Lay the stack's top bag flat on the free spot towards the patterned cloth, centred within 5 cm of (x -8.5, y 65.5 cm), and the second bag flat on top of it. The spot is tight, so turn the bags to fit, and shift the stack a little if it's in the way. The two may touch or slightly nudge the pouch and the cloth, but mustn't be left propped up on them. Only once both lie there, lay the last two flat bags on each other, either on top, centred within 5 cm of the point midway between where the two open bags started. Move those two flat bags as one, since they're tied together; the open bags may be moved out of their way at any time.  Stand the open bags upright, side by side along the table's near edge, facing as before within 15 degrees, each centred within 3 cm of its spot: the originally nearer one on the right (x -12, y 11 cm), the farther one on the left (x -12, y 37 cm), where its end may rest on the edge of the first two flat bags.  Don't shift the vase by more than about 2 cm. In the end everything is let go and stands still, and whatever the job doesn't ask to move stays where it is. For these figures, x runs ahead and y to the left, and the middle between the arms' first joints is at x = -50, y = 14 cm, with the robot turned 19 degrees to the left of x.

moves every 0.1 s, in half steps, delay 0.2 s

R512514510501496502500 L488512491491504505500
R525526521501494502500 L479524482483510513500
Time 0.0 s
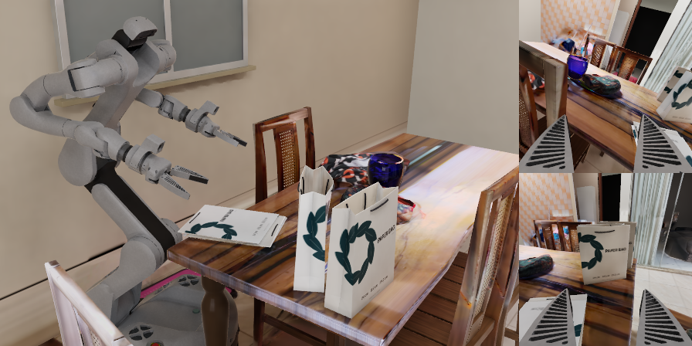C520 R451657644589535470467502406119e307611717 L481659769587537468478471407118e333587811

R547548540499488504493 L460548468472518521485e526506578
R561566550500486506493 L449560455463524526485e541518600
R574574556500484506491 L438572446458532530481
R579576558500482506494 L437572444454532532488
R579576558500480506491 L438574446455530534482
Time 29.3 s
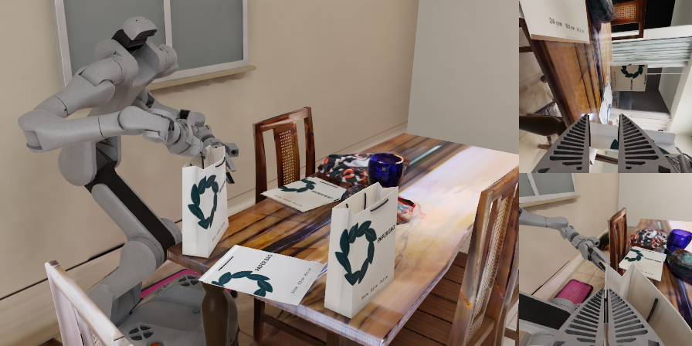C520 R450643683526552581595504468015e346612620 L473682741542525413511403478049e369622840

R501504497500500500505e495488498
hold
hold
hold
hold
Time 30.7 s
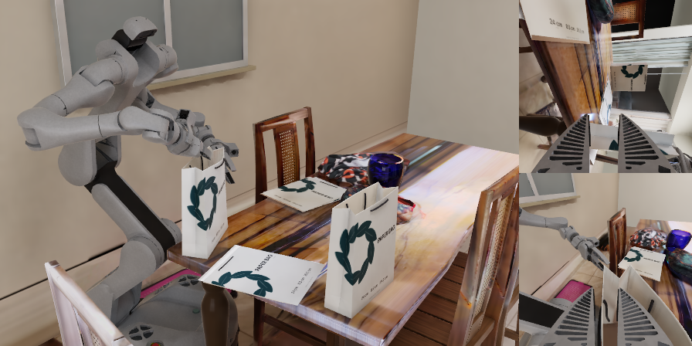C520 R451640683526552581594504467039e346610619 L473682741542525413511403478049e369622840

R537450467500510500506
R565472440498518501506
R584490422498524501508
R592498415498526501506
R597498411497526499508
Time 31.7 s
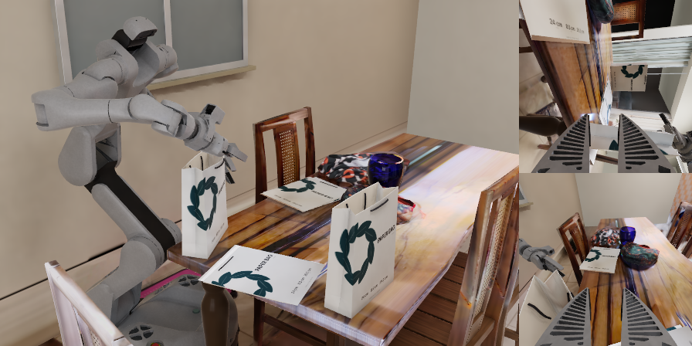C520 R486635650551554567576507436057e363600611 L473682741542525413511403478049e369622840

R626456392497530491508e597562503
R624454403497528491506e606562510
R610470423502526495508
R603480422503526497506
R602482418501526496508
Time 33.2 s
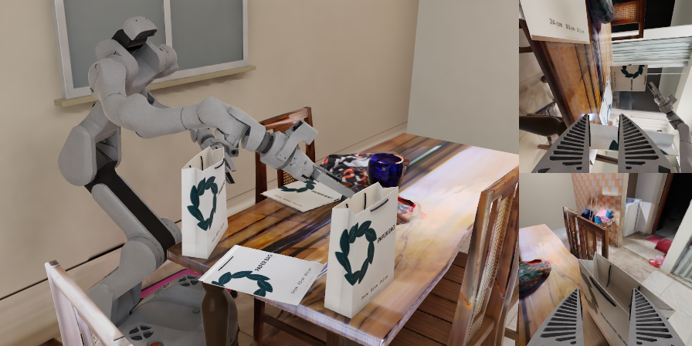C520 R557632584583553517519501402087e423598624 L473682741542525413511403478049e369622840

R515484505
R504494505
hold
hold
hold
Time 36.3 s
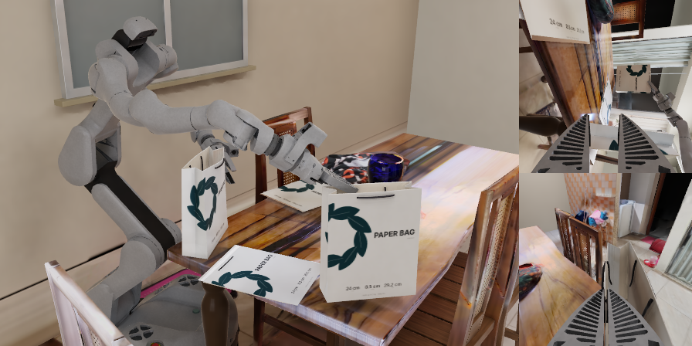C520 R560634583584553514516501401003e428597628 L473682741542525413511403478049e369622840

R503494503
hold
hold
hold
R492502520501496502498
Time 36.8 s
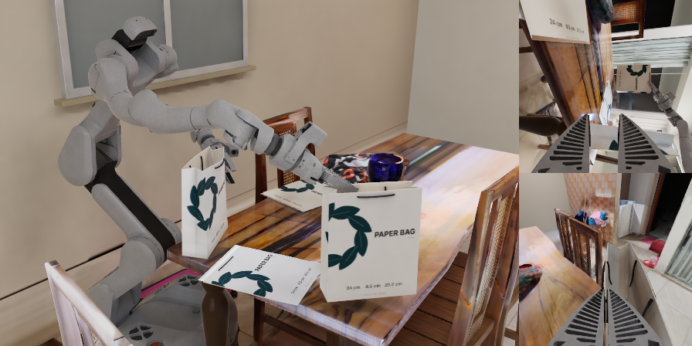C520 R560633584584553515517501401003e426599627 L473682741542525413511403478049e369622840

R487500541503492501498
R476502575503488501499
R469508601503484501499
R462516616501480504498
R457516620501480504498
R458510624503480503499
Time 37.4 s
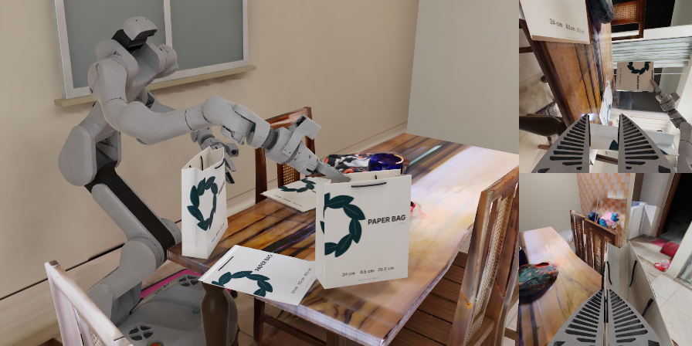C520 R555632603581552525528502404003e419607625 L473682741542525413511403478049e369622840

R458514624504480505498
R461512625501480504499
R461508625501480504499
R459508626503480503499
R458506624503480501499e491532516
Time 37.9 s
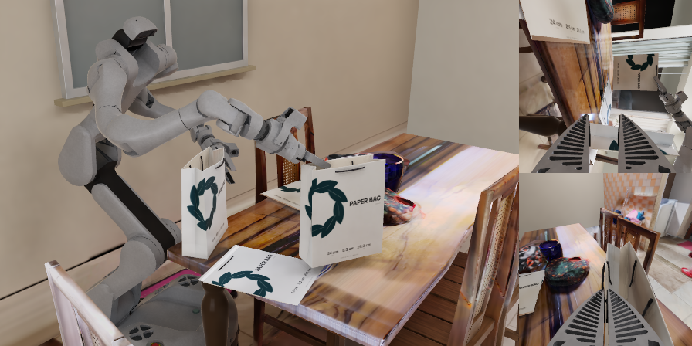C520 R546633635575553540545505411003e410615624 L473682741542525413511403478049e369622840

R456508625503480501498e492532518
R451510629503478503499
R444508621503480503498
R441506613503482503499
R434508610501482504499
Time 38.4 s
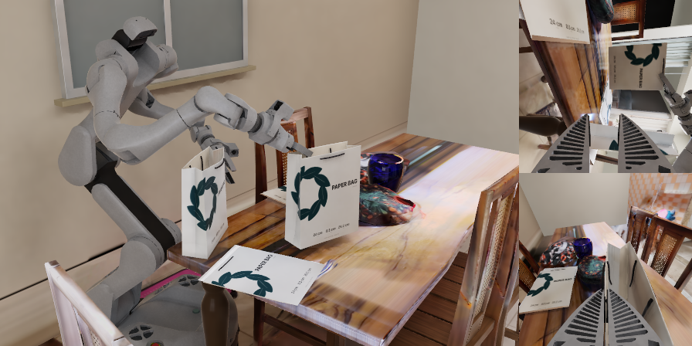C520 R533633668565553555560507421003e406623627 L473682741542525413511403478049e369622840

R429506607501484502498
R420508602503484501499
R411512599503484501499
R403514591501486502499
R396514589501488502498e455522499
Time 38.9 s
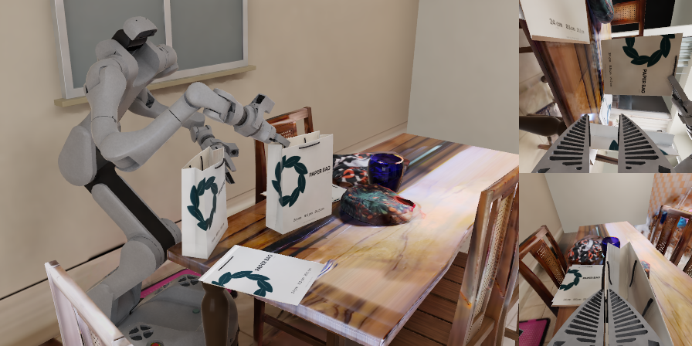C520 R516633691558552563570508429003e401629630 L473682741542525413511403478049e369622840

R393514586501488502499e452518498
R397518574497488503499
R416520563499490503499
R435518549501492502499
R458524530e458498485
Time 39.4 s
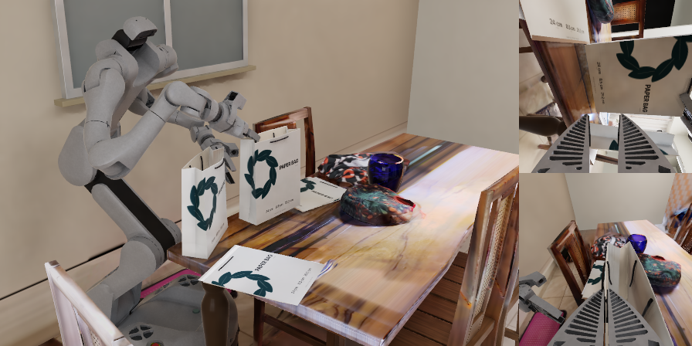C520 R492635710551553568576508436003e392634631 L473682741542525413511403478049e369622840

R475530518e453486470
R488538502
R487540505
R489526504500498500538
R491512505500498500538e481480477
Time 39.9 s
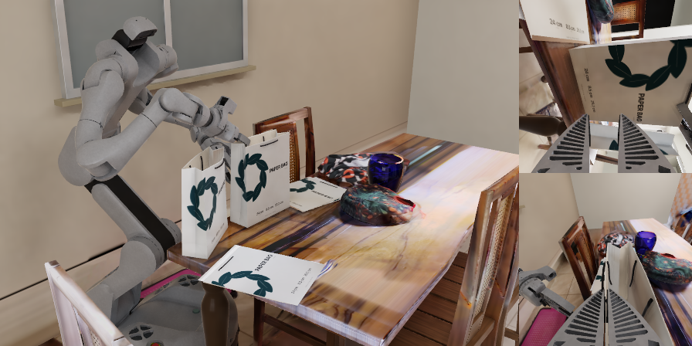C520 R487642714550553568577509437003e384634629 L473682741542525413511403478049e369622840

R495504504501498502526e492480477
R499502498498500501506
hold
R495502504
hold
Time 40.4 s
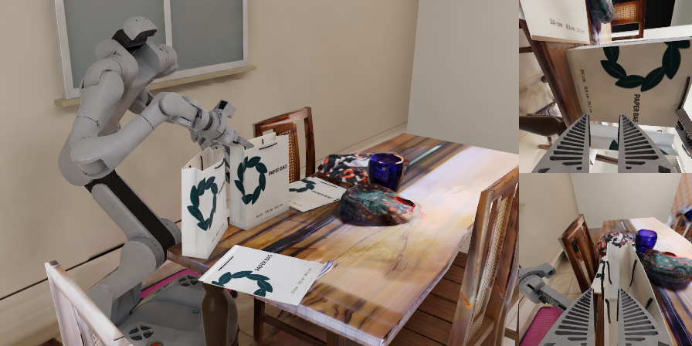C520 R486643714550553569577508437040e380632627 L473682741542525413511403478049e369622840

hold
hold
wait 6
R501478502
R501458502
R504432488501502497500e537468478
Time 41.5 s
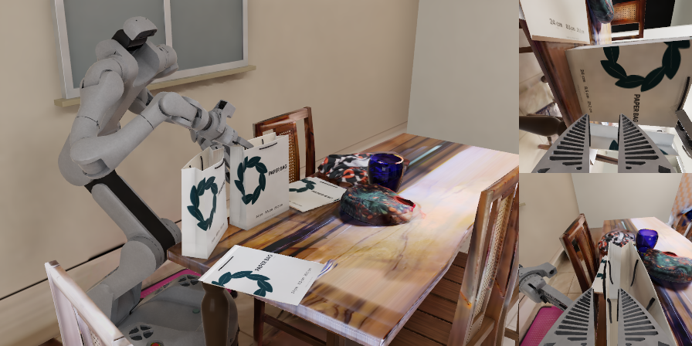C520 R485643715549553569578510438040e381631626 L473682741542525413511403478049e369622840

R503420480502504499500e533456469
R502442435504516501500
R495464400508524499500
R478498387513530506500e369484486
R467510386519530510500e362492502
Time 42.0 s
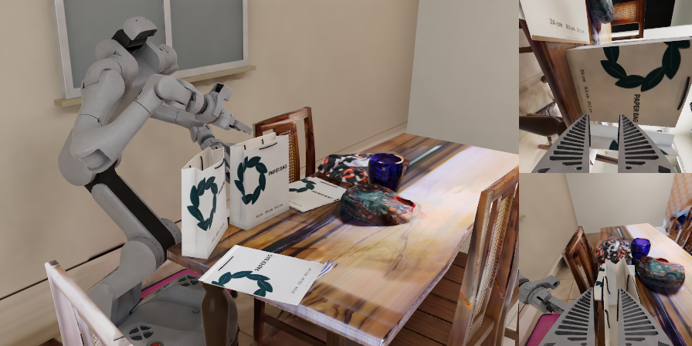C520 R485625703557549566571511431040e379626623 L473682741542525413511403478049e369622840

R467520380519532510500
R468520378519532510500
R468516378521532510500e412510532
R471508374520532508500e416496527
R470508379521532510500
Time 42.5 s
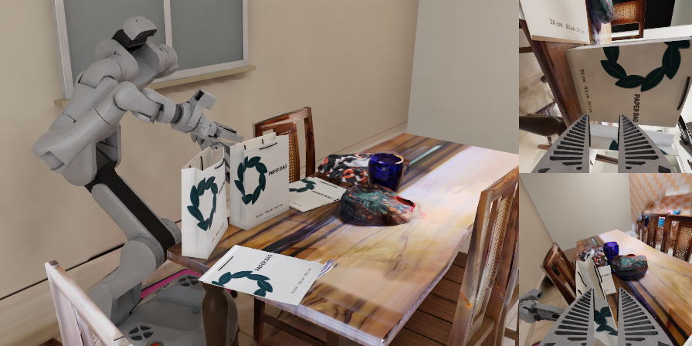C520 R479623672573542555549525416040e354627626 L473682741542525413511403478049e369622840

R472504376520534508500
R472504372519534506500e444490521
R472502372519534506500e439476514
R472514378521532505500
R473520384521530505500
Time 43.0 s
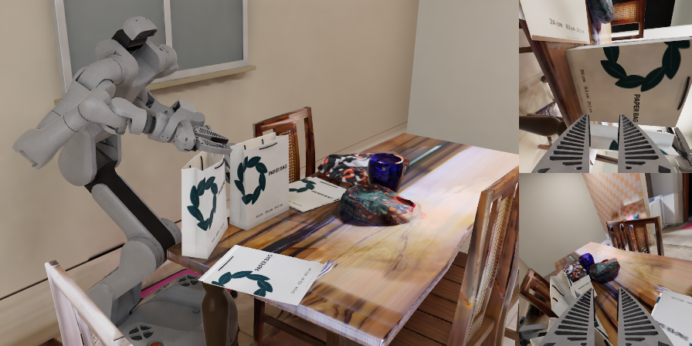C520 R472623637585537537520543412040e338627633 L473682741542525413511403478049e369622840

R472530395524530502500e455496527
R470540407528530500500e450498533
R466560419530528500500
R466568425532526499500
R467584440535526496500
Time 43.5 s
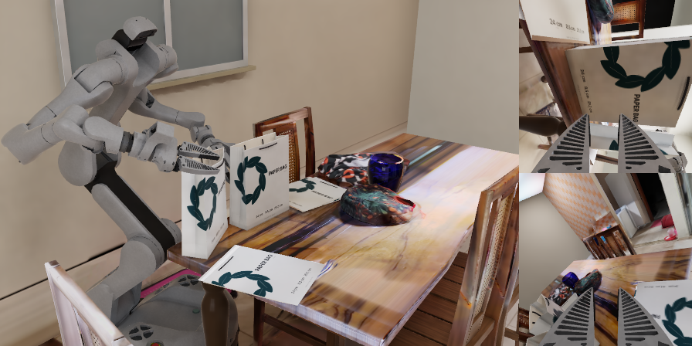C520 R466630616592531524500560420040e330628639 L473682741542525413511403478049e369622840

R469592450537524495500
R467606461540524492500e487534564
R465614468541522491500
R462624471543522490500
R464624473541522489500
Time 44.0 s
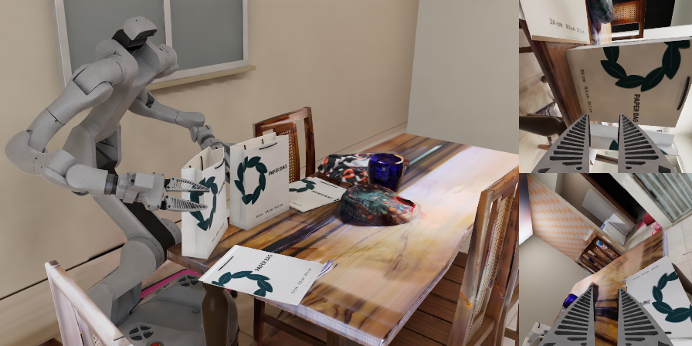C520 R458658605597519514491586450040e328637654 L473682741542525413511403478049e369622840

R467620474541522489500
R467620474543522489500
R471622474541522489500
R477620477539520490500
R493604486528514490500
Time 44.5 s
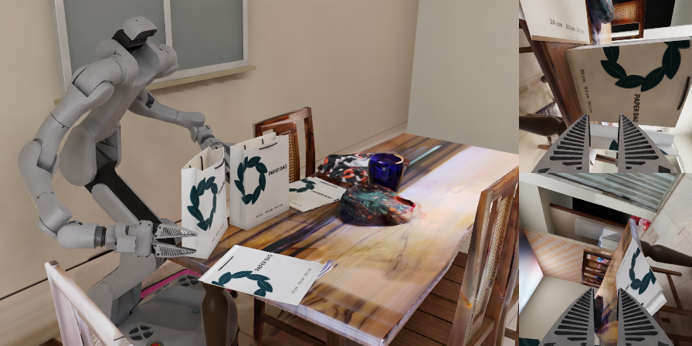C520 R450687601600507502493598483040e335644662 L473682741542525413511403478049e369622840

R507592491520508491500
R519566493512504491500
R523548492505502492500
R516522492
R509500488
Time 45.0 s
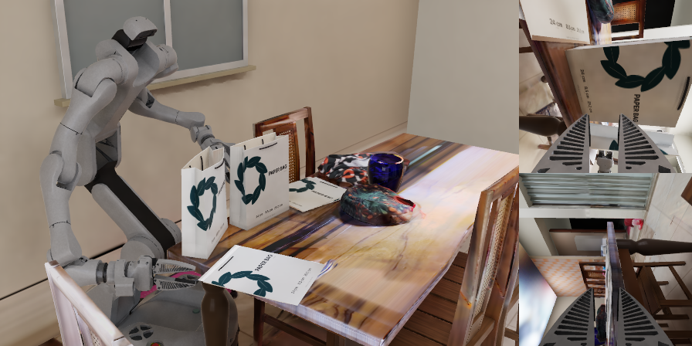C520 R451709601600500497500600501040e350650658 L473682741542525413511403478049e369622840

R503496497
hold
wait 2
R516498498
R535498498
R552498498
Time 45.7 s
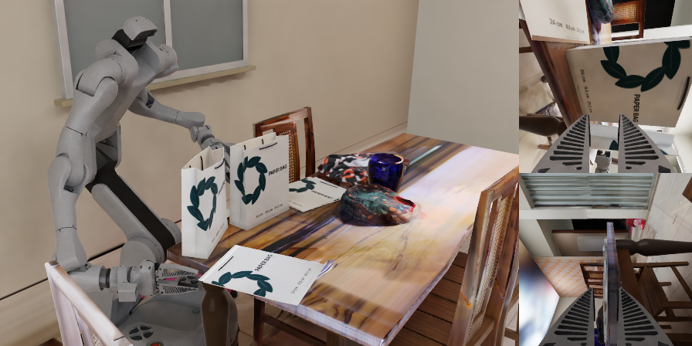C520 R453710600600499496501600501040e357650656 L473682741542525413511403478049e369622840

R563498498
R559498499
R551500500
R529500502500500500461
R510500503500500500461
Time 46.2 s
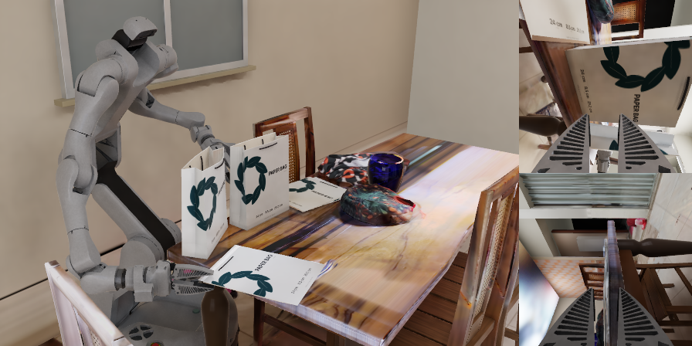C520 R466709599600499496501600500040e363651655 L473682741542525413511403478049e369622840

R501500502500500500482
R500502500501500502492
R498484501501500502494
R496466501503500501495
R496454506502500499495
